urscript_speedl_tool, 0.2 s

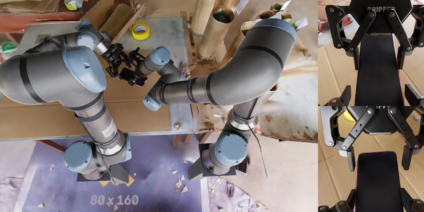R -155 808 592, -51 82 25, 44 0 90, 75. L -192 802 614, 52 82 -25, -44 0 -90, 88. Camera 928, -1 89 45, 100 1 0

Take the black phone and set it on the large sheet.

speedl(in_tool([0.000, 0.000, 0.000, 0.00, 0.00, 0.00]), a=5) # right
rq_move(154) # right
speedl(in_tool([-0.005, 0.000, 0.008, 0.00, 0.00, 0.00]), a=5) # left
rq_move(0) # left
